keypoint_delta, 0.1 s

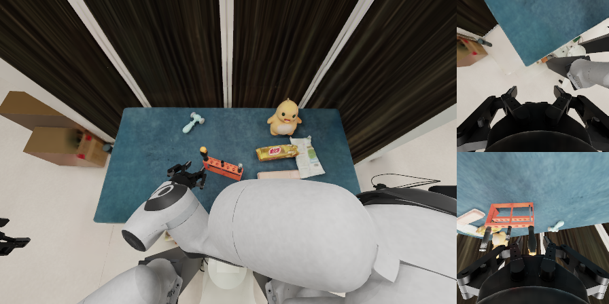R -126 652 216, 26 63 73, -94 -2 35, 48. L -552 508 -6, 3 100 -2, 86 -3 -50, 85. Camera 830, 0 92 39, 100 0 0

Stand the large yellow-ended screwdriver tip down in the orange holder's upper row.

R506500496497503498505506494 L500500500504500497496500502
